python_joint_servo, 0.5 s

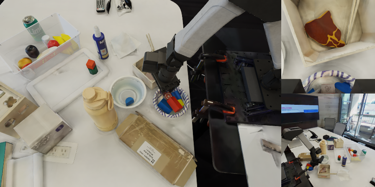R joints -3 129 63 -19 10 57, 335 -10 51, 7 -18 -98, -87 -49 3, 25. Camera 424 341 723, 3 -45 -89, -100 -7 0
arm.servo_j([-0.048, 2.253, 1.093, -0.329, 0.178, 0.997])
arm.gripper.move(0.025)

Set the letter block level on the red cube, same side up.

arm.servo_j([-0.043, 2.098, 1.152, -0.515, 0.160, 0.866])
arm.gripper.move(0.000)
